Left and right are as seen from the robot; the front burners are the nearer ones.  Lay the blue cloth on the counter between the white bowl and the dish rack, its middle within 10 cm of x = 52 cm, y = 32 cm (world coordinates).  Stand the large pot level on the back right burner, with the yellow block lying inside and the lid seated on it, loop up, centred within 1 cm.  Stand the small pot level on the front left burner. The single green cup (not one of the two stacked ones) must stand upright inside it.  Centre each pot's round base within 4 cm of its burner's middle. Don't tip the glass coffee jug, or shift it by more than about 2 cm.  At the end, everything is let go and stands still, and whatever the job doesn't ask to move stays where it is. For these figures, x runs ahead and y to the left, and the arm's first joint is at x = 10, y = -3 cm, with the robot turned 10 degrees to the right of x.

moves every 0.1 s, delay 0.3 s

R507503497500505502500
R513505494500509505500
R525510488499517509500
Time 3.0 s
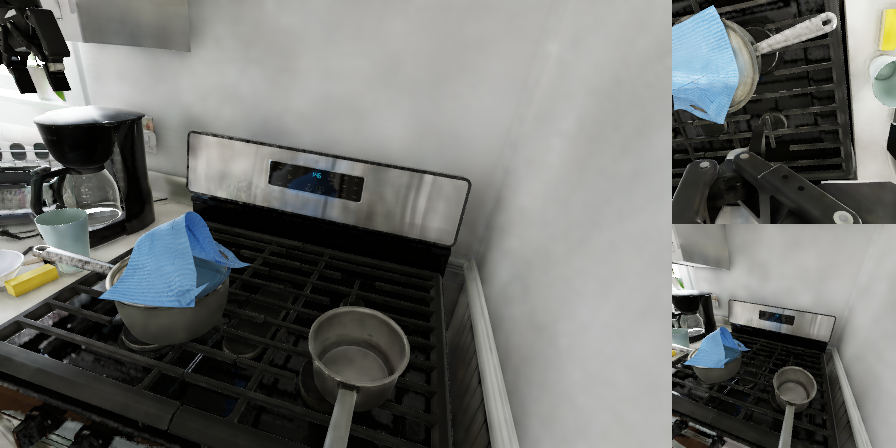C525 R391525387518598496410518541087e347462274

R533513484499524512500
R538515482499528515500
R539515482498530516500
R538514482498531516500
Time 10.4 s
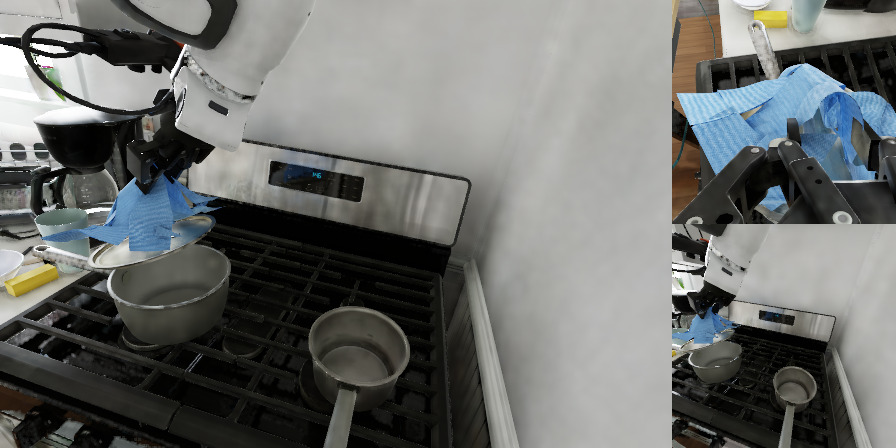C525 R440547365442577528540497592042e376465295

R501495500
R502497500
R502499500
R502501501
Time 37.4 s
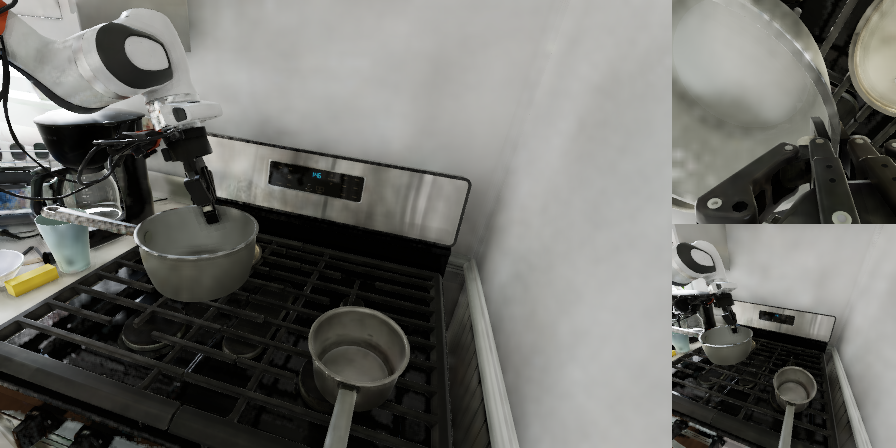C525 R452574393531594486483520596007e373467308

R500502498
R500502499
R500502499
hold
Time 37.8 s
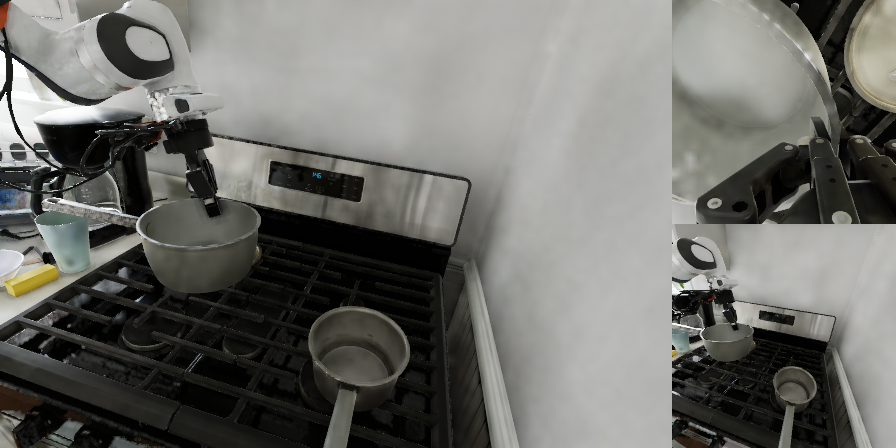C525 R452572394531594485482521596007e373467308

hold
hold
hold
R512502504500499500493
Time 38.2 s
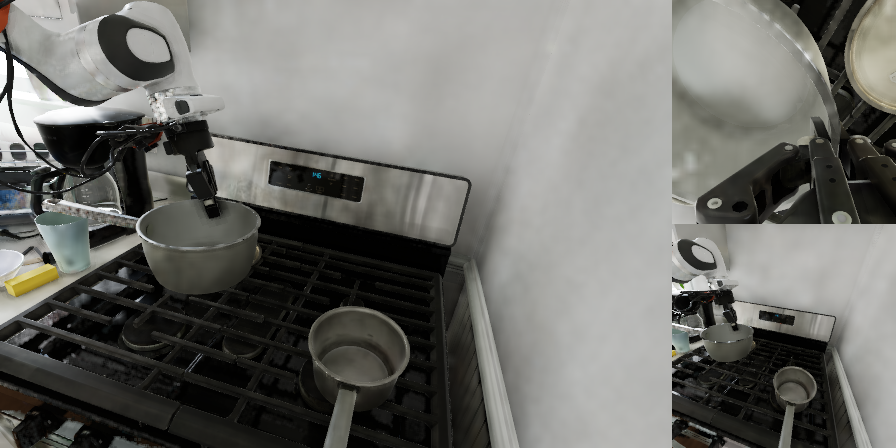C525 R452572394531594485482521596007e373467309

R524503508500497500493
R545506517500494500493
R563509525500491499493
R575512532501489499493
R581514537501488499493
R583515539501488500493
R582515541501488500493
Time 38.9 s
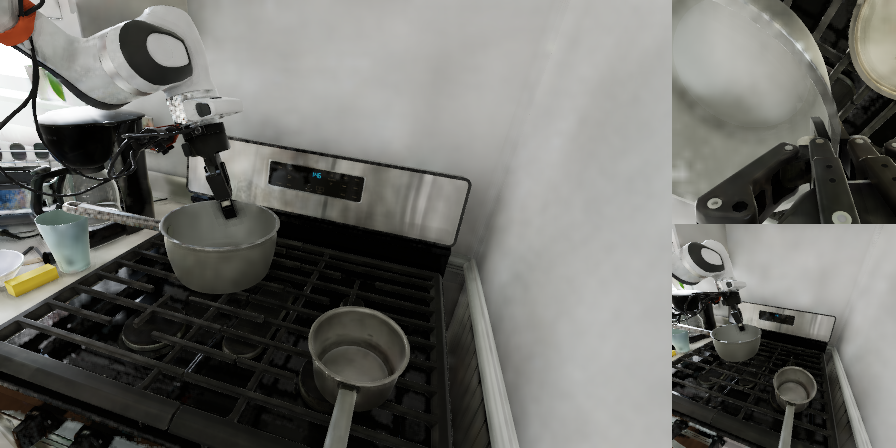C525 R461573396531594486477522595007e378470312

R582516542501488500493
R582516541501488499493
R581519540500488499493
R580521539500489500493
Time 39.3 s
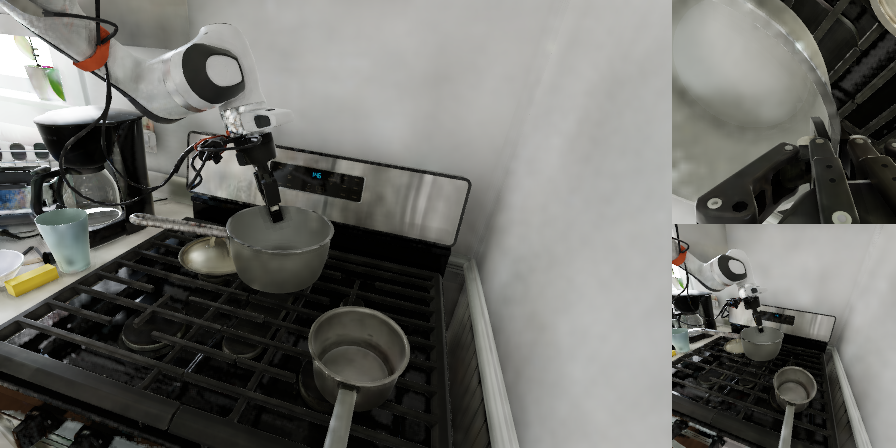C525 R483577404532594490466521592007e390480321

R567527533500491500493
R556533529500493500493
R539534522500496499493
R526533517
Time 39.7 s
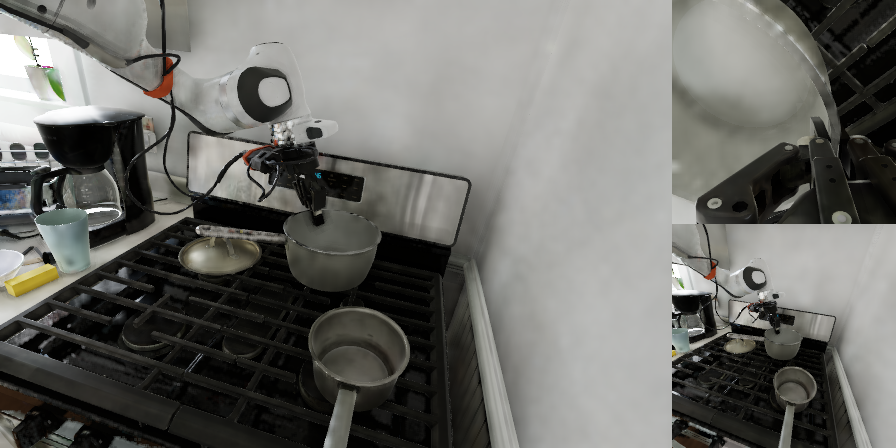C525 R504581413533594494456521587007e402495330

R516526512
R510519508
R508511505
R507507503
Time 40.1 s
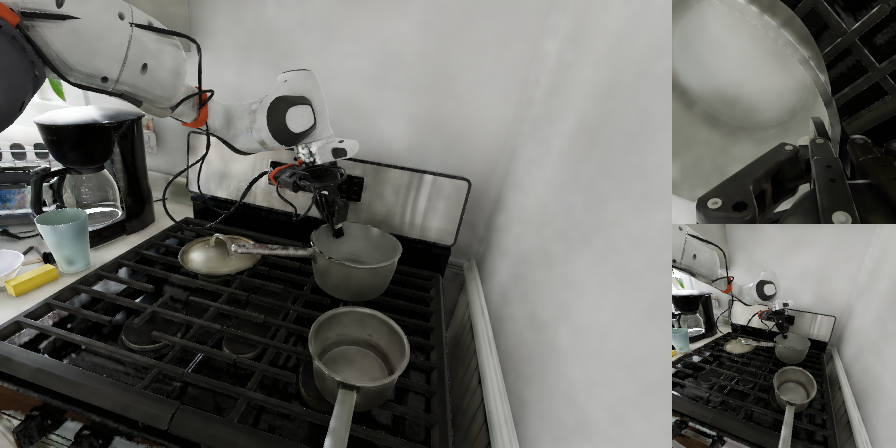C525 R514591418533594495452521585007e409511335

R506505502
R506505502
R505504502501499499535
R505504502501499499535
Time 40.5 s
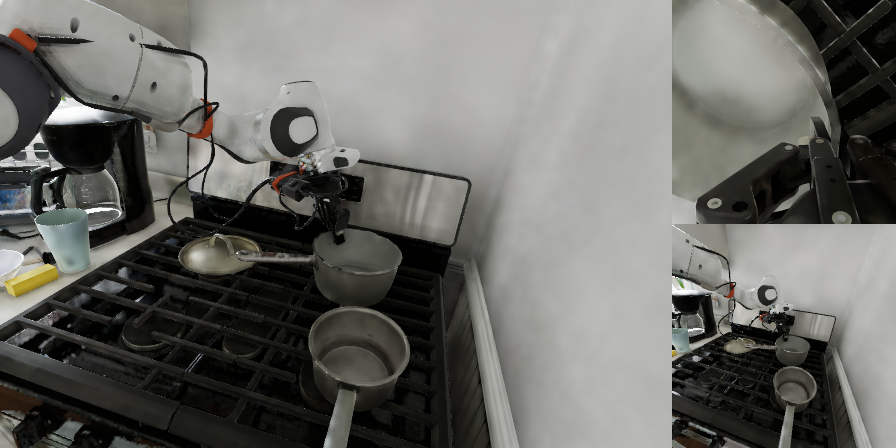C525 R515595419533594495452521585007e410515336

R505504502501499499533
R503510499500500500524
R500516497499501501516
R500517497499501501507
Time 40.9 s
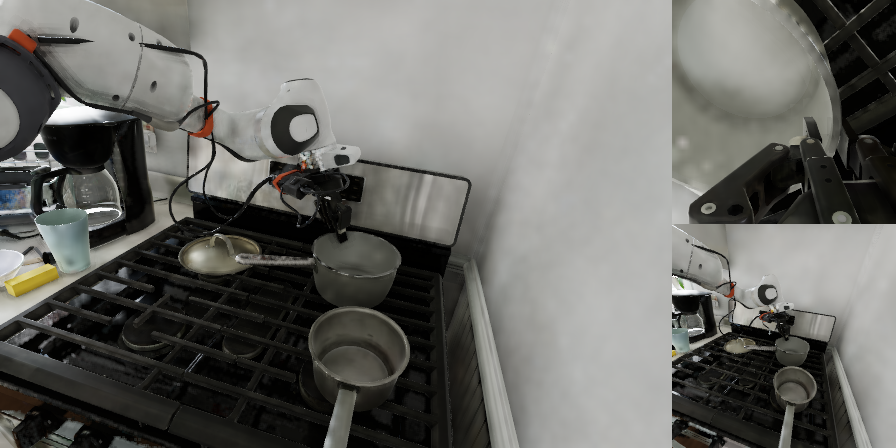C525 R516592420534594496452521585022e411516336

R500515498
R501510499
R502503500
R502499502
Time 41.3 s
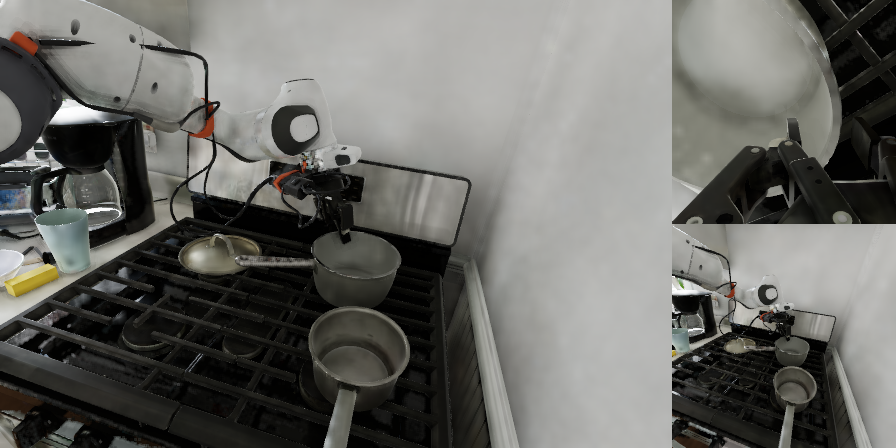C525 R516594419534594496451521585042e411516337

R502497502
R502497502
R501498502
R497488502500498499500
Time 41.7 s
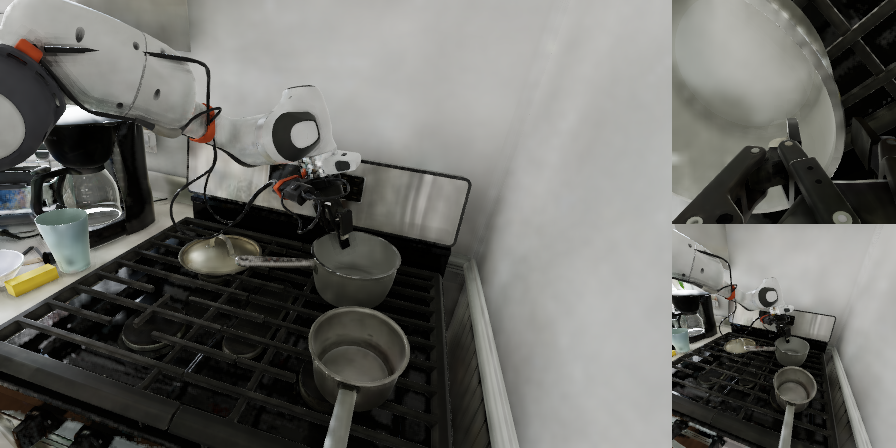C525 R516596419533594495451521585042e411517337

R493477502499496500500
R486461496497492500500
R480448490495489501500
R475451470493487502500
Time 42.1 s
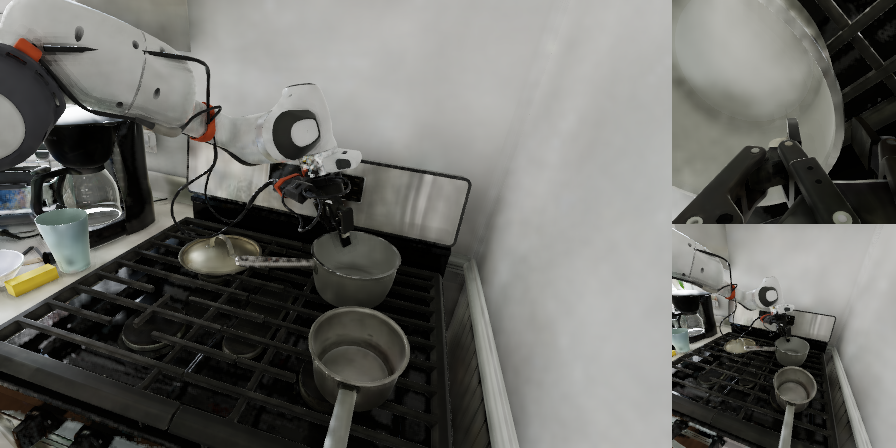C525 R517595419534594496451521585042e411517337

R471459452492487503500
R470475431491486503500
R471487419491484503500
R469495412491483503500
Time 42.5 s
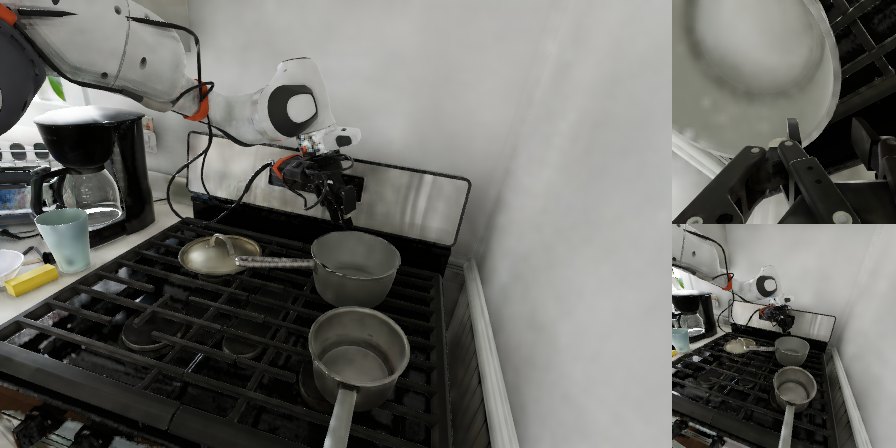C525 R516582419536593498445523580042e409509334

R466498410491483503500
R464500411492482503500
R463501414492482502500
R463505415492482502500
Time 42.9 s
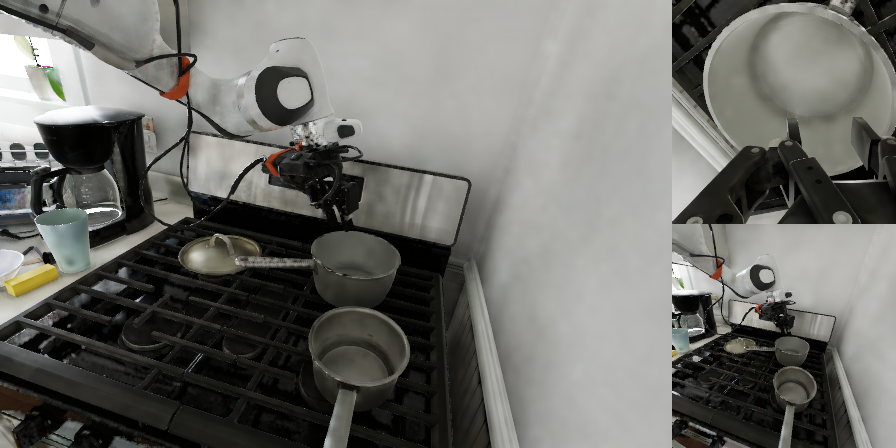C525 R514577400535593495436528571042e404492323

R463509417493482502500
R465514422493482501500
R467517425493483501500
R471516439494485501500
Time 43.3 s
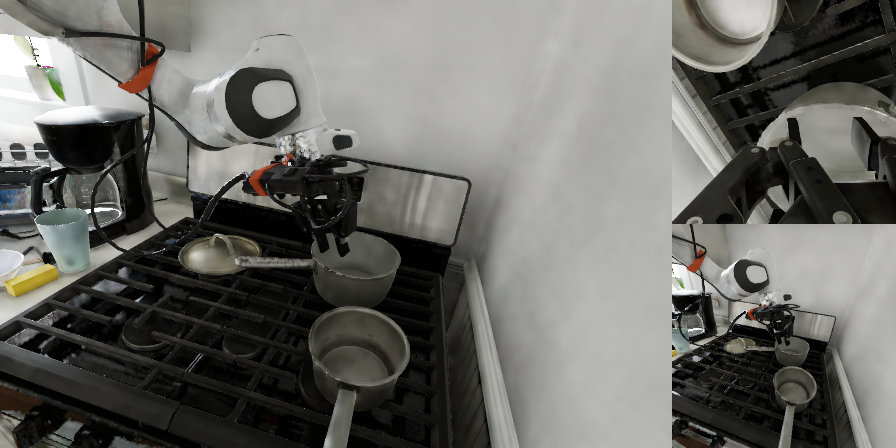C525 R510578376534594493426531559042e398480311

R474512453496488501500
R478505472497491500500
R482500485498493500500
R485496493499495499500
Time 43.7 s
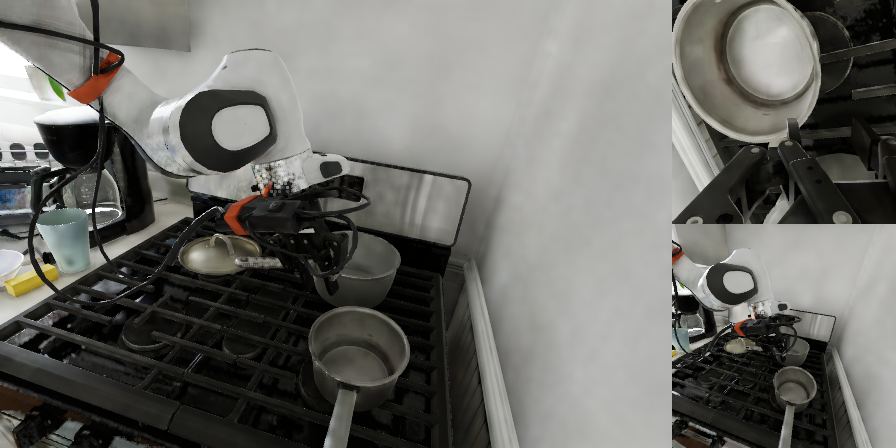C525 R506584357534594493419533548042e394474304

R487495496499496499500
R489495496499496500500
R489496496499497500500
R491496497
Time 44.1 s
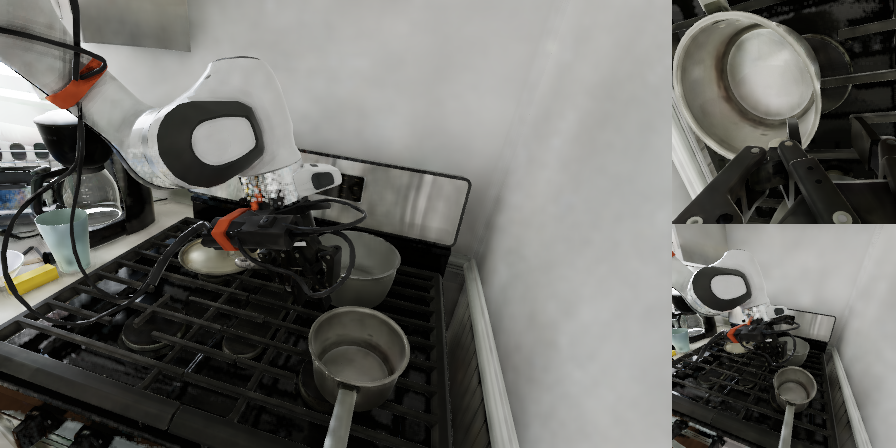C525 R504586351534594493416533544042e392472301

R493497498
R496498499
hold
hold
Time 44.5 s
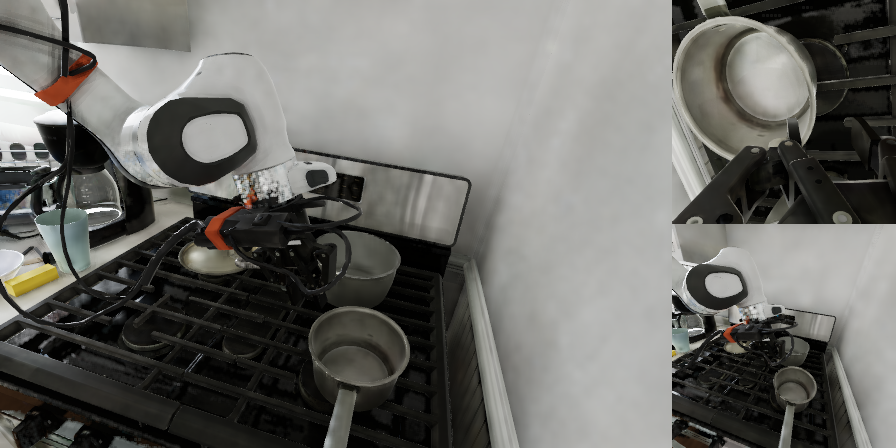C525 R502585350534594493416534542042e390471300

R502501502
R502501501
R502501501
R502501501
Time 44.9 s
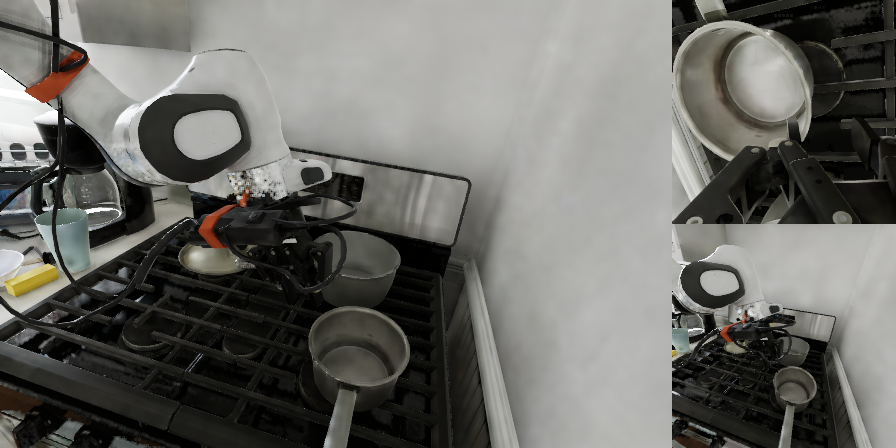C525 R500585350534594493415534541042e389471300

R502501501
R502501501
R502501501
R502501501
R506511500
R510521500
R514529500
R517533501
R518529501
R517525501
R515518501
R512513501
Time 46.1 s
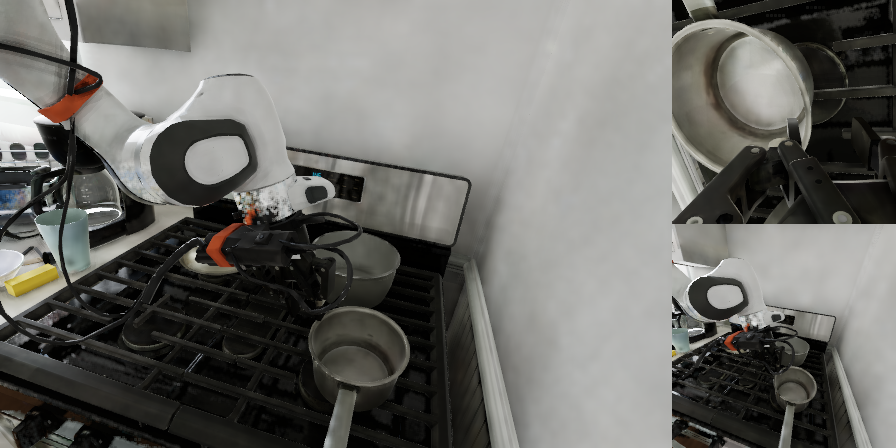C525 R502592350534594494414533540042e393473301

R510509501
R508506501
R507505500
R506504500
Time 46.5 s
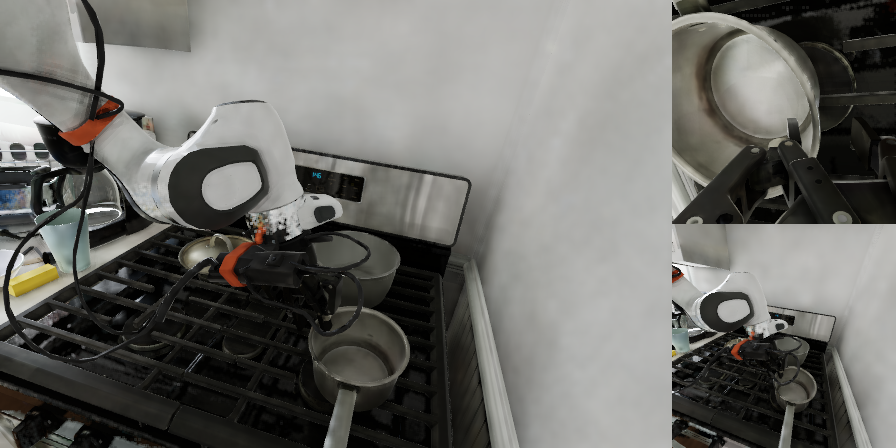C525 R505598350533594494414533539042e398476303

R506503500500502499460
R505502500500502499460
R505501500500502499461
R504501500500502499470
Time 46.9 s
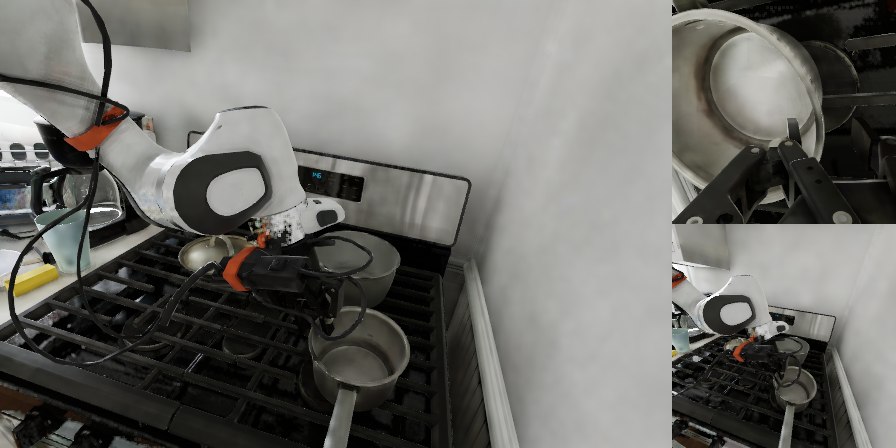C525 R506599350534594494414533539041e399477303

R503501500500502499479
R500503501500502499488
R499504502500501500491
R499504502500501500492
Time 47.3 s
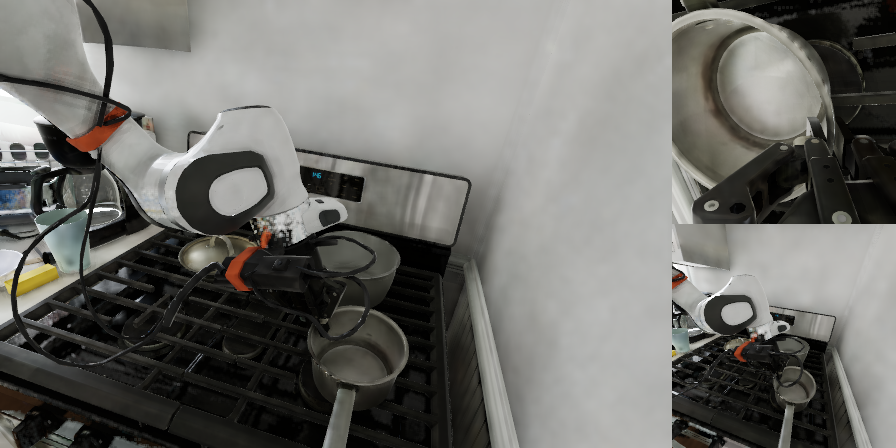C525 R507599349534594494415534540011e399477303

R499504501500501500492
R499504501
R499504501
R499504501
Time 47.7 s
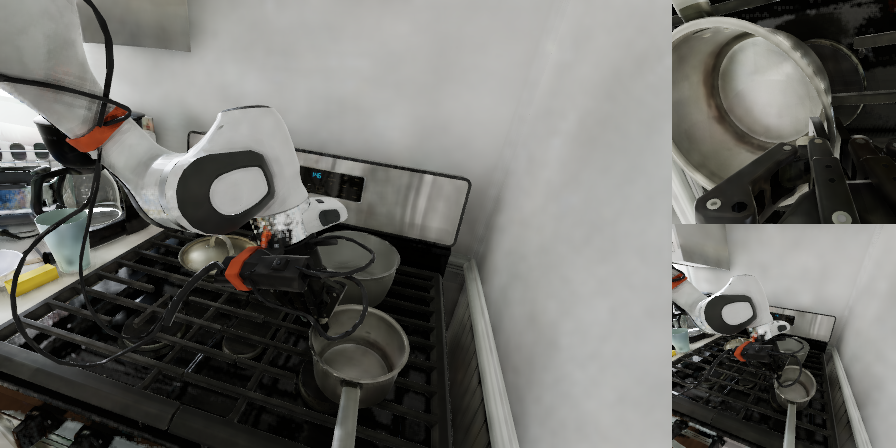C525 R507598349535594494415534541009e399477304

R499504501
R498491501
R497479500
R486467497
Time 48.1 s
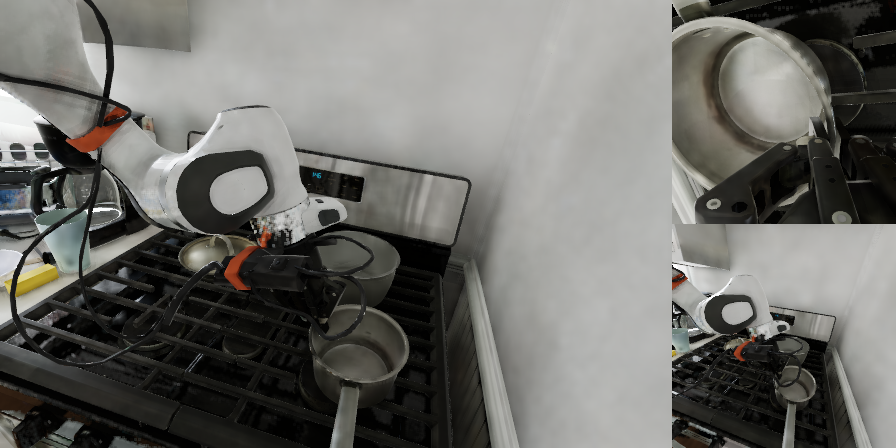C525 R507598350535593493416534541009e398477304

R475455495
R467452492
R462452489
R469459488
R477466489
R485472491
R490475494
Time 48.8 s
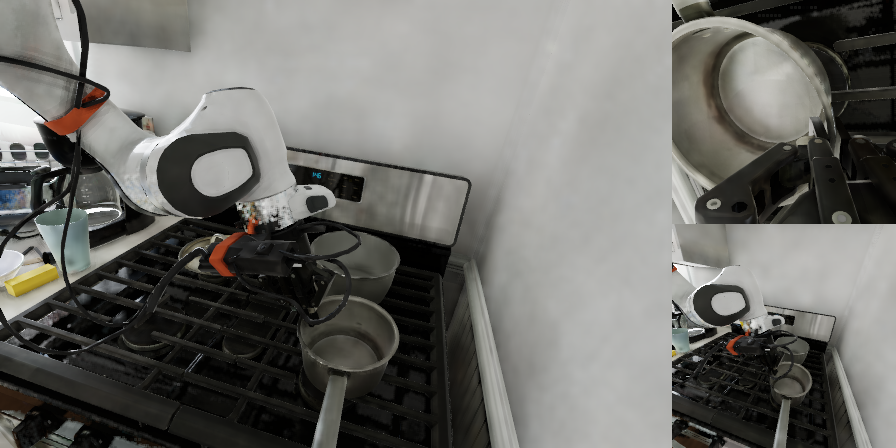C525 R502593350535594493415534541009e394474302

R493476495
R494476495
R495476496
R497479497
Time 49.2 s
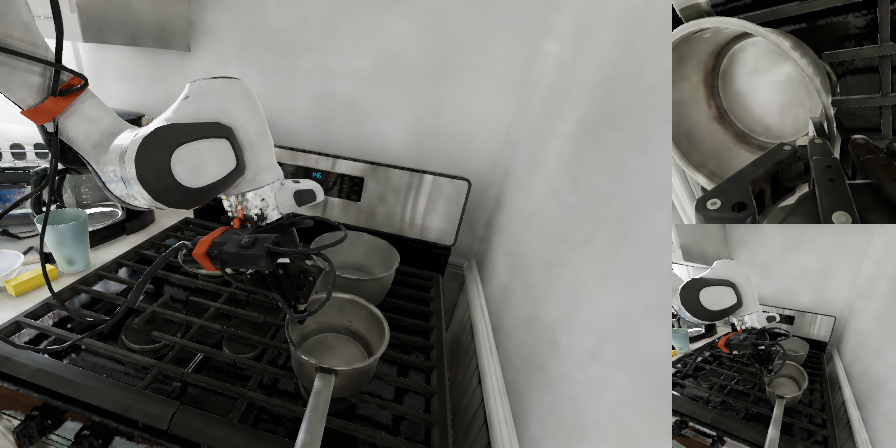C525 R498592348534594493415534541009e390471300

R498486498
R500493498
hold
R502504499
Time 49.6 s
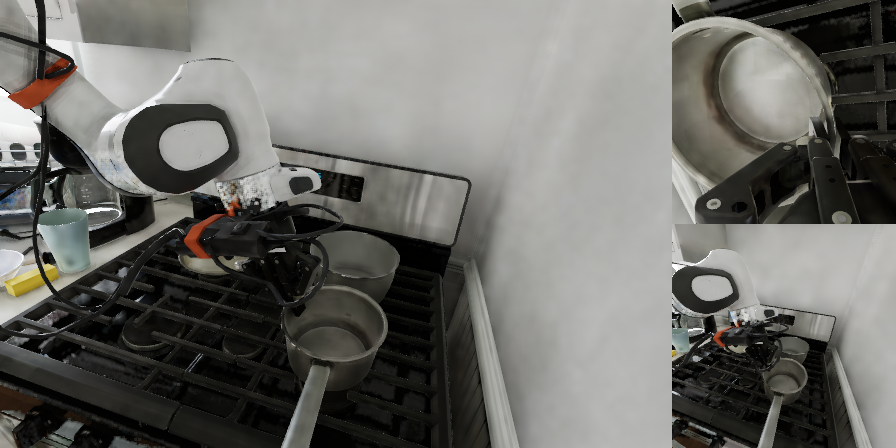C525 R497586348534594493416534542009e387469299

R503505501
R503503502
R504502504
R504502504
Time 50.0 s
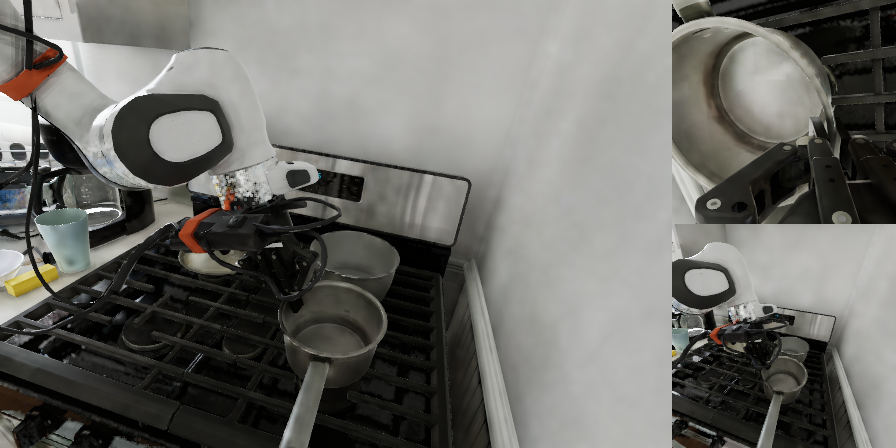C525 R496585346534594493416534541009e385468298

R504502503
R505502503
R505500502
R505500502
R504499502
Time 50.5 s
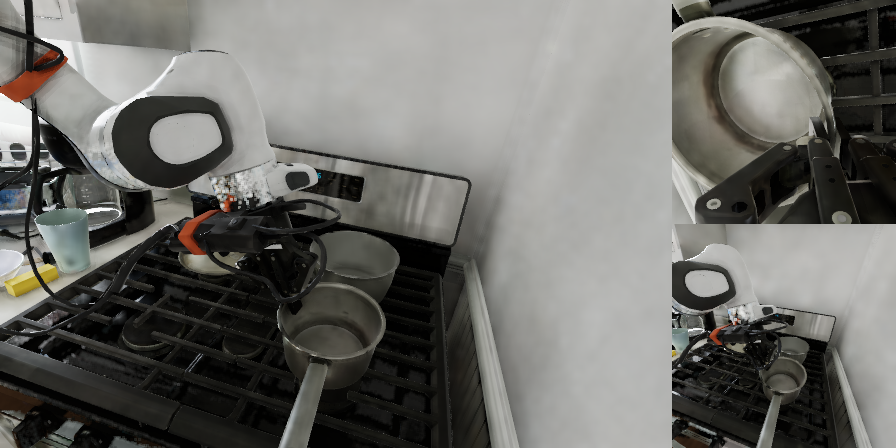C525 R496586347534594493415534541009e386469298

R502500501
hold
hold
hold
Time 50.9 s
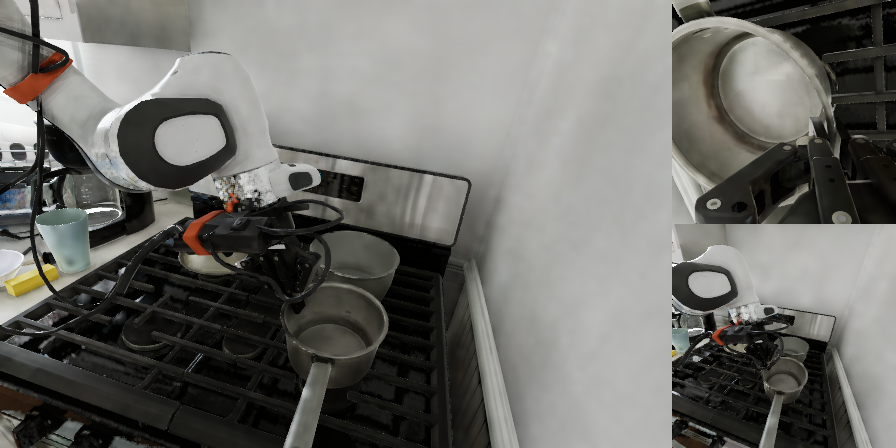C525 R497586347534594493415534541009e386469299

hold
R486499499499499500492
R473499498499498500492
R450499497499496500492
R430498496499494500492
R415495493499493499492
R408492491498493499492
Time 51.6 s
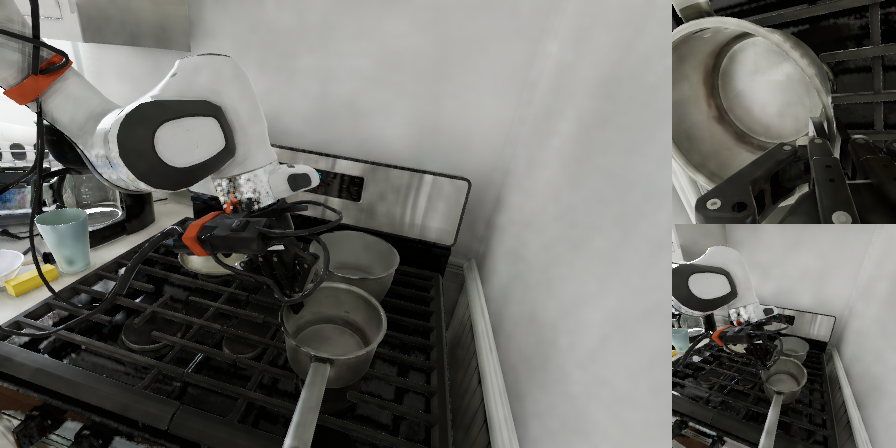C525 R495587348534594494415534540009e385468298

R405491489498494498492
R405491488499494498492
R407491494499494498492
R409492499499495497492
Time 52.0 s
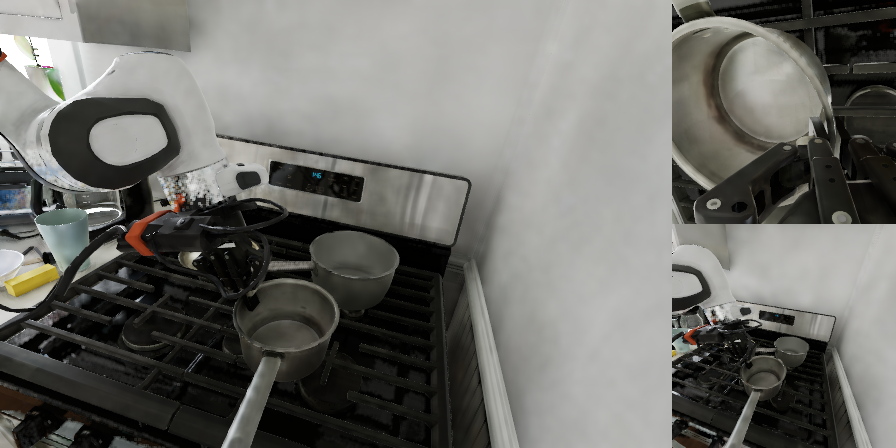C525 R476588349533594496411532533009e374464295

R413492510500495497492
R417493518500495497492
R424494528499495498492
R430495535499496498492
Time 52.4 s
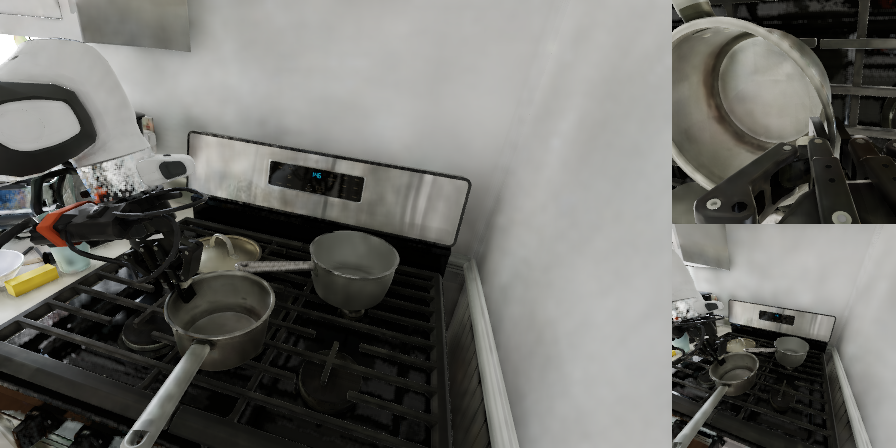C525 R451588351533594497409532525009e359461288

R437496541498496499492
R442497545498497499492
R453504539498498499492
R463511535498499499492
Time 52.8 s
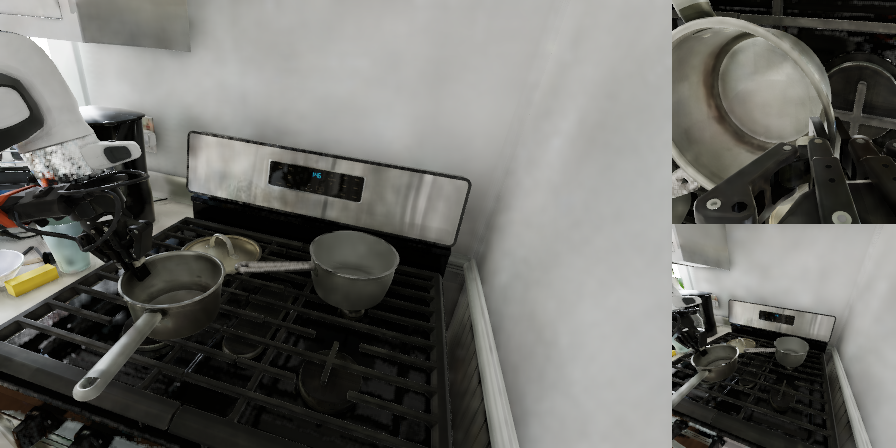C525 R429588362534594501407533518009e350461285

R477518522
R489523512498502499492
R497521505498502499492
R502517502
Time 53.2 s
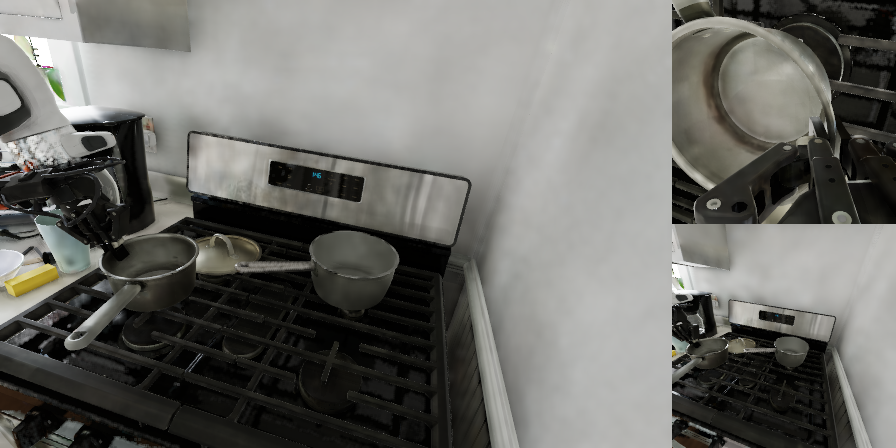C525 R414589375534594503407533513009e349461287

R503511501
R504507501500502497492
R503503500500502497492
R502501500500501497492
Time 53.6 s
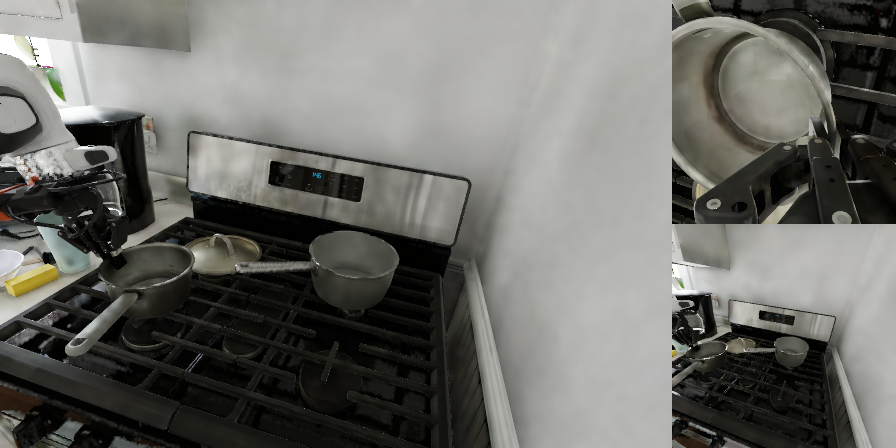C525 R411596377532595501406532513009e354461293

R502499499500501497533
R502498499500501497533
R502498498500501497532
R501500495499502498523
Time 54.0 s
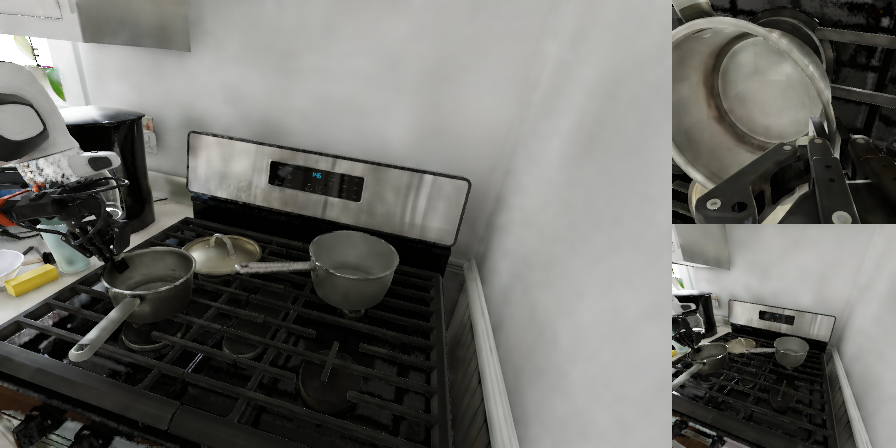C525 R411598378532595501406532513009e356462295

R498503493499502499515
R498503493499502499506
R498503492
R498503493
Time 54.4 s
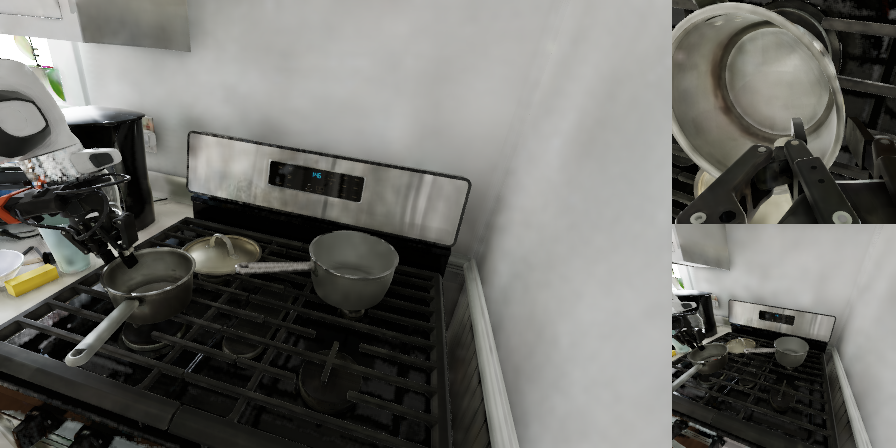C525 R412597379534594502407534513039e356462295

R499501495
R499500497
R500499499
hold
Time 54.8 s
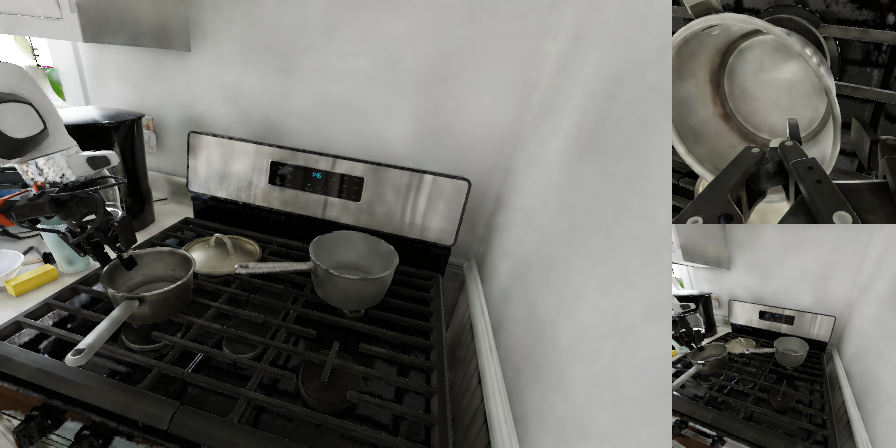C525 R412598378535594501407534514042e356462295

hold
R495488501501501503500
R491477501502503507500
R478461506504505512500
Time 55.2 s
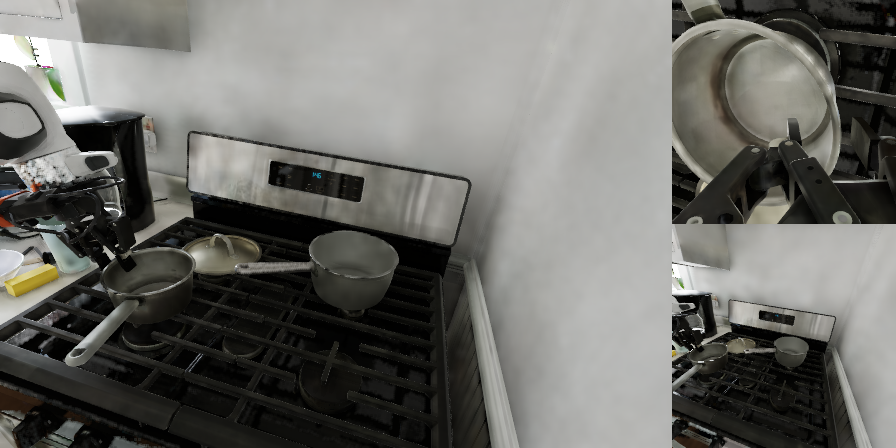C525 R412598377535594500407534514042e355461294

R468449512505506515500
R456453525506506517500
R448461537507507519500
R443475546508507521500
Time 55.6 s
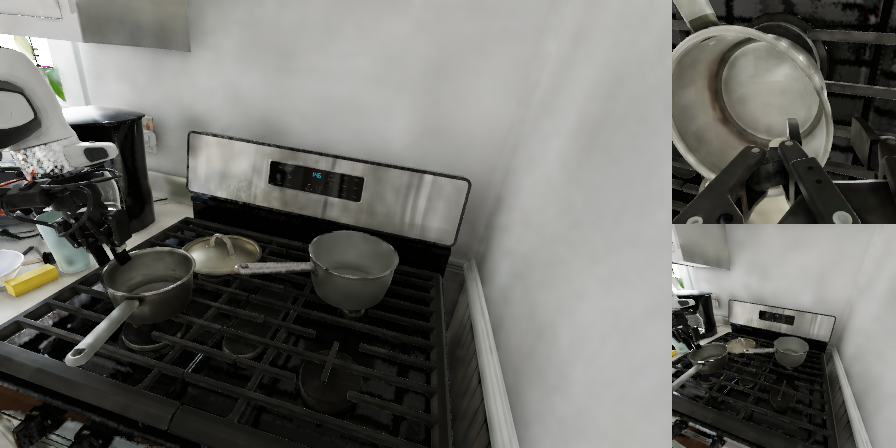C525 R409592378528596500406528521042e352461291

R442485552507508522500
R444496553506507521500
R446504554505507520500
R455513546503505515500
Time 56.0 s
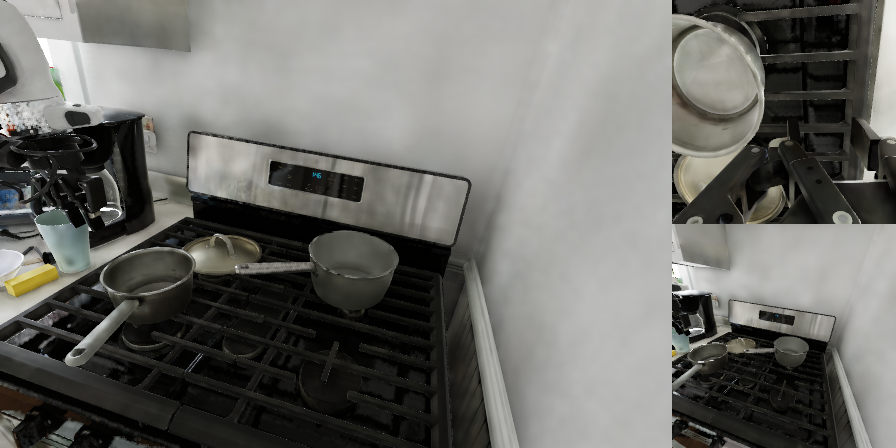C525 R394580387513599506406511532042e347461284

R464519539501503510500
R478517528501502507500
R488512521501502505500
R495507516501502504500
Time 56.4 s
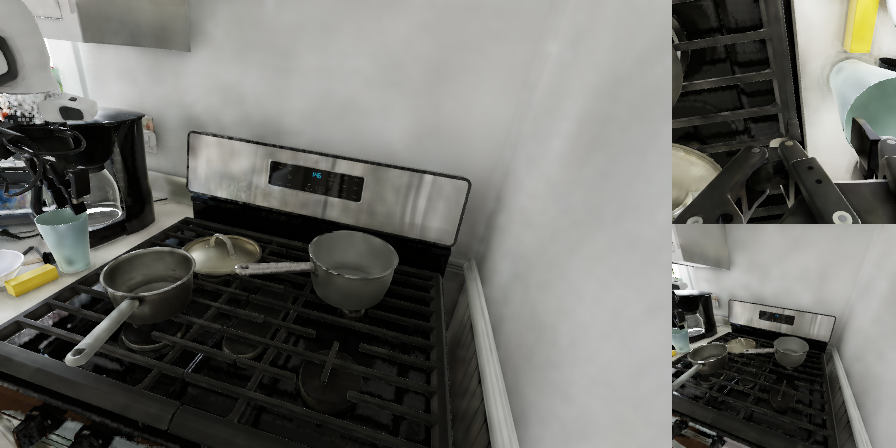C525 R379579398499599511407495536042e350461288

R498504514502502503500
R498503513502501503500
R498503512502501503500
R498504511501501503500
